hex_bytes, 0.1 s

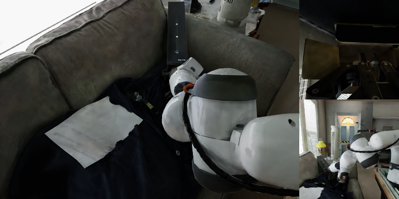R 120 692 805, 3 48 87, -100 4 1, 16. Camera 818, 0 74 67, 100 0 0

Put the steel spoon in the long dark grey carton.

8028047FD800800800A55
